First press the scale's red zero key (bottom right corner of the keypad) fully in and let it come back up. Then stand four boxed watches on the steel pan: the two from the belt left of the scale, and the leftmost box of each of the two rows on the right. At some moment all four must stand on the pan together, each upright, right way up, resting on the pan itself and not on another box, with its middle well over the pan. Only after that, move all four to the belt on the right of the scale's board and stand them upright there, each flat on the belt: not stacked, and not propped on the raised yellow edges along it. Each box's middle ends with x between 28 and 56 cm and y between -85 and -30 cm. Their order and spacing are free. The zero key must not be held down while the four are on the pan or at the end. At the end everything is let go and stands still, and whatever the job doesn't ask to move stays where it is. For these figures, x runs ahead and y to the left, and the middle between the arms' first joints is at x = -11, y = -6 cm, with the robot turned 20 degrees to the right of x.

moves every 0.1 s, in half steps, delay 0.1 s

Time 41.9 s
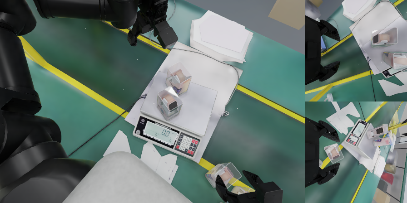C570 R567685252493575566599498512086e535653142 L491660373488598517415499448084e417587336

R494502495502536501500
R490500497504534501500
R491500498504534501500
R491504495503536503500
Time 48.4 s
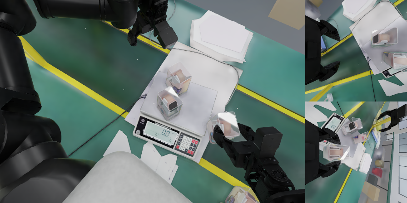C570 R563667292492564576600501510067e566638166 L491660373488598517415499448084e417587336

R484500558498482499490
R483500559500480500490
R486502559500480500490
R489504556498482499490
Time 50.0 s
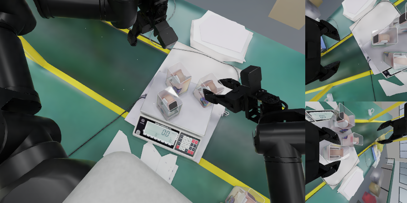C570 R555672331461564566586500551072e568623205 L491660373488598517415499448084e417587336

R496504499499500502507
R498492499
R497480497
R500464497
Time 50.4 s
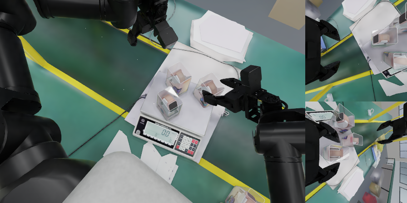C570 R554671331460564566586500551083e568623205 L491660373488598517415499448084e417587336

R504460493
R508462491
R506466490e515476492
R504480495e511482494
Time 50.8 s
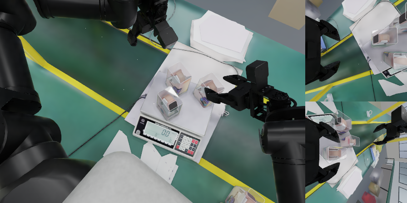C570 R555663330460564566586501552083e570620205 L491660373488598517415499448084e417587336

R505496497
R500506497
R500506497
R500506497
R500506497
R501504498
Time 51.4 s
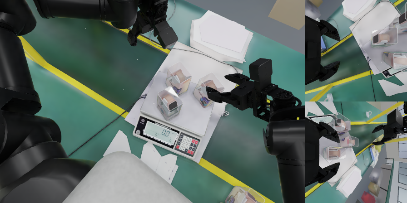C570 R555661330460564566586500552083e571618204 L491660373488598517415499448084e417587336

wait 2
R505502497e504498495
R519504487500504494500e510492485
R541506477499508489500e521482473
R558508463497510485500e530468459
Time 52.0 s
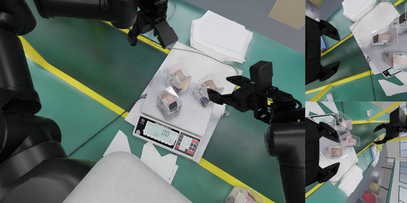C570 R558662328463565566587499550083e573616202 L491660373488598517415499448084e417587336

R577512445494514479500e534458445
R591516425493518478500e537450429
R601520405491522477500e536444415
R611528380488528477500e531440403
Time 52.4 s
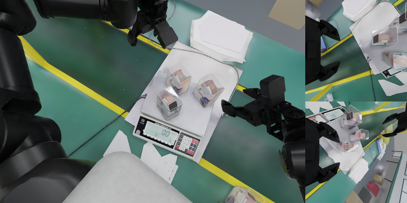C570 R574666315480572567591489539083e579608189 L491660373488598517415499448084e417587336

R608530356486532480500e523438390
R605534332483536483500e512438381
R592534313484540488500e498440374
R573536299482544493500e484448368
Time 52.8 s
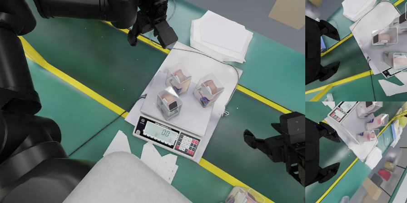C570 R596673285506579561596479517083e583597167 L491660373488598517415499448084e417587336

R547536292484546497500e469460368
R516536295485548503500e456472370
R484536304488548508500e444484375
R453532325490546512500e435496386
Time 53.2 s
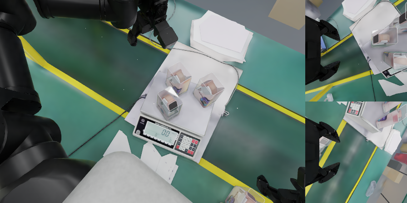C570 R604681243526585545597479485083e576590141 L491660373488598517415499448084e417587336

R426530350493544515500e430510397
R407526381496538517500e428520412
R395522407496532520500e429526426
R397516433499528520500e436528442
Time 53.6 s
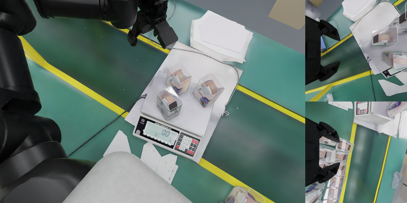C570 R589687213528591532590488457083e562592121 L491660373488598517415499448084e417587336

R403508459501522517500e440536453
R418500479503516515500e451534465
R438496492504510511500e466524478
R466498497503506505500e479514487
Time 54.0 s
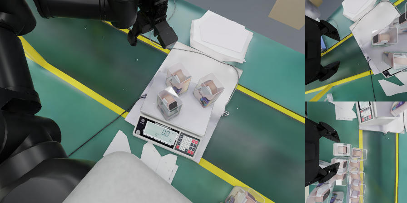C570 R571689204521594528583498444083e552598112 L491660373488598517415499448084e417587336

R486498501e493506496
hold
hold
hold
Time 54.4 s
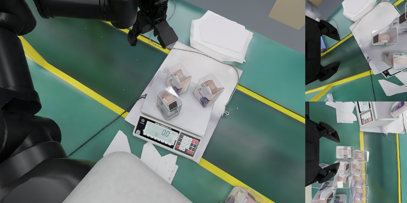C570 R567688204520594528582500443083e550599111 L491660373488598517415499448084e417587336

hold
R511506518504502498500
R521514531507500495500
R526522538507498495500
R526526541508498494500
R518530526504500495500
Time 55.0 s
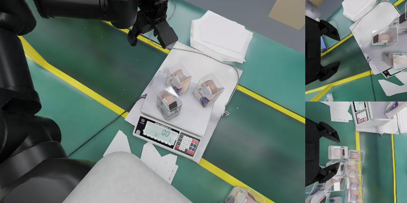C570 R571690210522592533582500443083e554597113 L491660373488598517415499448084e417587336

R503536508
R498532499499498502486
R497526497500498500486
R497516497500500500489
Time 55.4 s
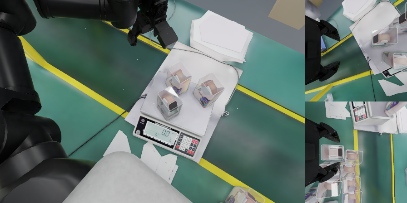C570 R574696214524591535582500443081e560595118 L491660373488598517415499448084e417587336

R497508497499500502495
R501502498499500502483
R500500500500500500484
R500500500500500500487
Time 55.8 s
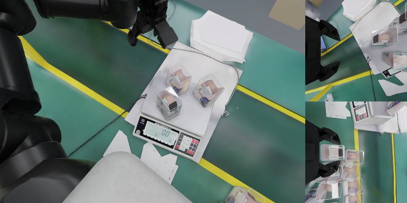C570 R573698214524591535582500443067e560595118 L491660373488598517415499448084e417587336

R500502500500500500488
R490482505500490500488
R479464509500480500490
R470452519503470500490
R466452524504464498490
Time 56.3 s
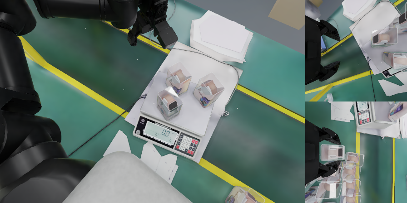C570 R570694214519591536587500451067e559595117 L491660373488598517415499448084e417587336

R464454524503462497490
R462456523503462497490
R462460523501462498490
R466462521501466498490
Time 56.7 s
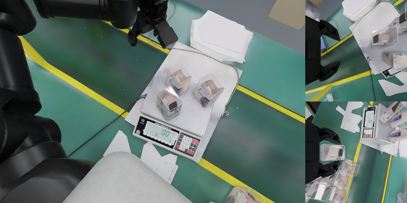C570 R561686217509591541597501477067e559594117 L491660373488598517415499448084e417587336

R484476513503480497490
R498490506501494498490
hold
hold
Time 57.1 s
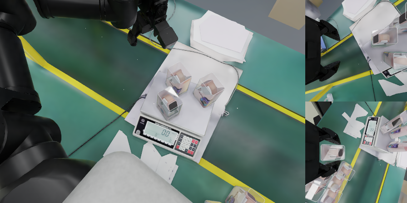C570 R557682219504591542599501489067e560593118 L491660373488598517415499448084e417587336

R504498501
R503498503
hold
hold
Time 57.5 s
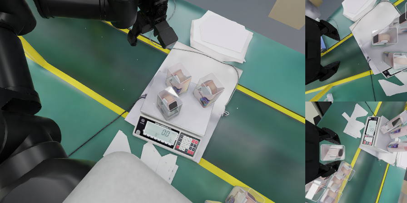C570 R557682219504591542599501489067e561592119 L491660373488598517415499448084e417587336

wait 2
R500486521501492498490
R502474541501484498490
R502460562500476500490
R503452574498472499490
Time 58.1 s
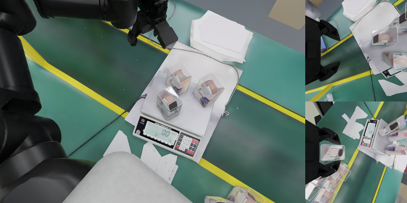C570 R557679225501591542600501496067e566588124 L491660373488598517415499448084e417587336

R505456571500474497490
R503466558501480498490
R498476551500484500490
R497478553501484498490
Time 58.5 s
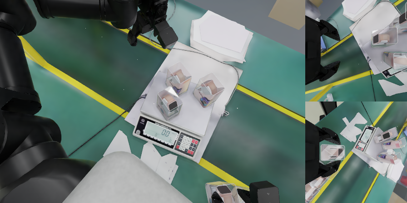C570 R557671238494591542599501513067e575576140 L491660373488598517415499448084e417587336

R494480556501484498490
R493484554498486499490
R490488555498488499490
R489492556500488500490
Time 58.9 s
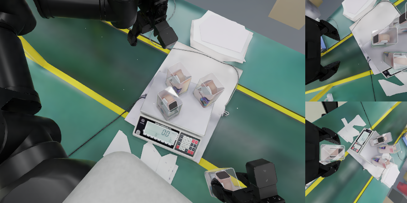C570 R556667249491591541597500523067e578570152 L491660373488598517415499448084e417587336

R487496555499488502490
R487498555499490502490
R486500556500492500490
R483502557500492500490
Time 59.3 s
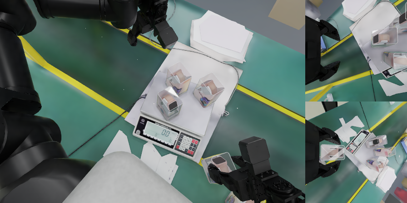C570 R554666261487591540595500530067e580566166 L491660373488598517415499448084e417587336

R483502557500492500490
R484502555500492500490
R484502555499492502490
R483502557499492502490
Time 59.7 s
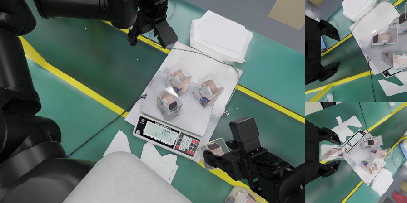C570 R551666271486591540594499535067e580565177 L491660373488598517415499448084e417587336

R484502558500492500490
R484502555500492500490
R484502555502492501490
R486500556502492501490
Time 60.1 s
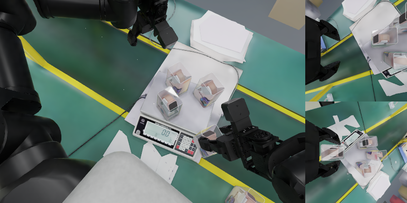C570 R548666282483591538592500540067e578565189 L491660373488598517415499448084e417587336

R486502556500492500490
R484502558500492500490
R483502557500492500490
R484500555500492500490
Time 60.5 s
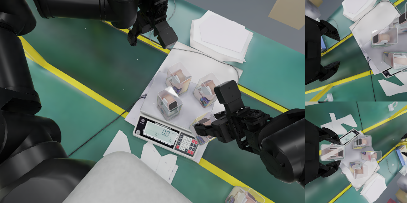C570 R544666295480591537589500546067e575566201 L491660373488598517415499448084e417587336

R486502556500492500490
R486504556500494500490
R489518541
R493532523500496500490
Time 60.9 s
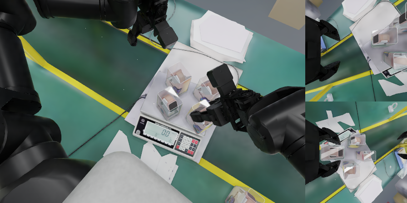C570 R541666306479591537586500551067e570567211 L491660373488598517415499448084e417587336

R498526506499498502517e506534508
R500514497499500502517e508528499
R497502500502500501515
R500504497500500500507
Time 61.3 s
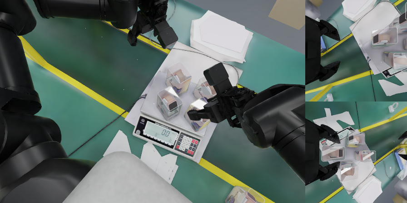C570 R541670308478590537586500552079e570571213 L491660373488598517415499448084e417587336

R500488494
R502470494
R504458495
R505456494e505490485
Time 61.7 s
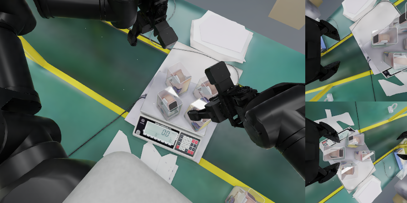C570 R541666307478590537586500552083e570570212 L491660373488598517415499448084e417587336

R504474495e505500491
R499490502
R498504496
R498504496
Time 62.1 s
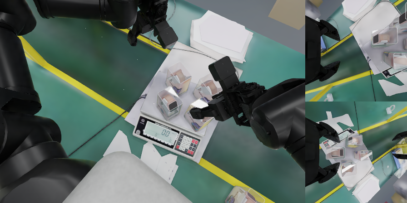C570 R541661307478590537586500552083e571569211 L491660373488598517415499448084e417587336

R500504497
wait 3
R504500495510500506500
R507498492521500513500
R510500485525500517500
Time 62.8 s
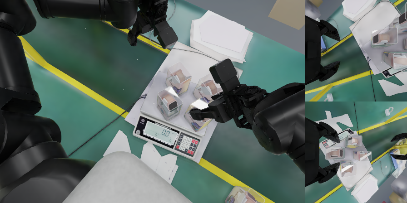C570 R542661307475588541585500552083e574571207 L491660373488598517415499448084e417587336

R506500484528500519500
R507504482530500520500
R509508484530500520500
R502518489523500517500
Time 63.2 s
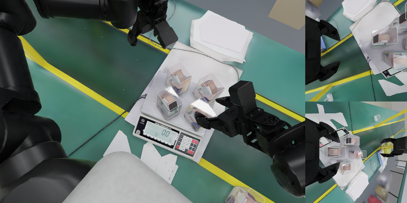C570 R544660305465573559585499552083e581580191 L491660373488598517415499448084e417587336

R500528494514500512500
R494538500508500507500
R497544503
R499530502
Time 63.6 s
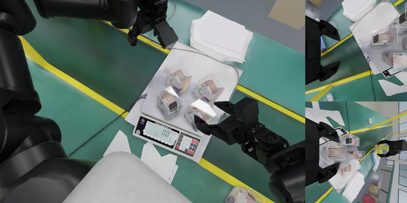C570 R543664304460564565585499553083e583588184 L491660373488598517415499448084e417587336

R499524502
R500524503
R500524500
R500512500499500502470
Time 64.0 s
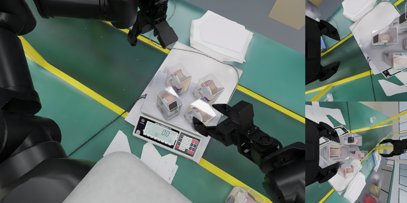C570 R543670304460564566585500552083e583591185 L491660373488598517415499448084e417587336

R500502503500500500470
R500500503500500500476
R499500502500500500488
R499490502500500500488
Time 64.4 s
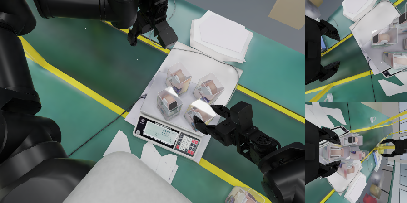C570 R544672304460564565585500552067e583592185 L491660373488598517415499448084e417587336

R499480502500500500487
R500474503
R502468504
R503478503
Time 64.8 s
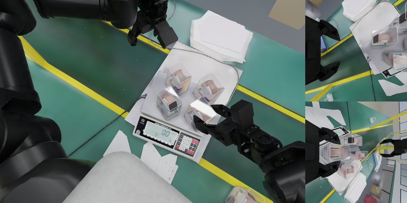C570 R543670304460565565585501552067e583591185 L491660373488598517415499448084e417587336

R500488503
R500494503
R500494503
R500494503
R500494503
R502496501
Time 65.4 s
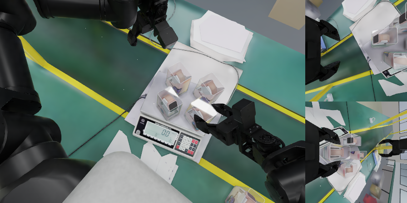C570 R543668304460565565585501552067e583590185 L491660373488598517415499448084e417587336

hold
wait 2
R521498497500506500490
R541498493500514500490
R556500490500520500490
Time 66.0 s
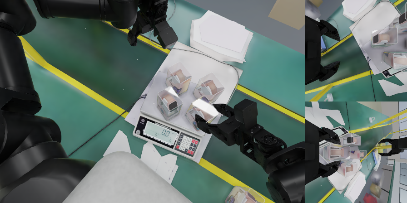C570 R546668304462564566587501550067e583590184 L491660373488598517415499448084e417587336

R557500486500520500490
R559500487500520500490
R559502487500520500490
R559504487500520500490
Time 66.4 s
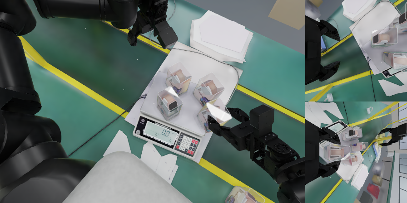C570 R558667302472564571593500537067e584590177 L491660373488598517415499448084e417587336

R560506486500520500490
R560510486500518500490
R560514486500518500490
R559516487500518500490
